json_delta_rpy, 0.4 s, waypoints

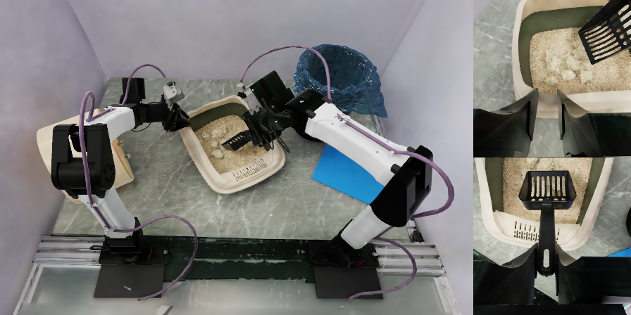R 281 -49 201, 44 35 -83, 63 -78 1, 22. L 406 179 135, 39 -84 -38, -91 -42 -2, 26. Camera -196 20 848, 54 -1 -84, 1 -100 2

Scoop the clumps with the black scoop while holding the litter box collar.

{"right": {"position": {"x": -8.4, "y": -8.8, "z": -1.7}, "rotation": {"roll": -3.1, "pitch": 3.8, "yaw": -2.1}, "grip": 0.00}, "left": {"position": {"x": -11.3, "y": 2.6, "z": -20.5}, "rotation": {"roll": 1.3, "pitch": 2.7, "yaw": 0.5}, "grip": 0.31}}
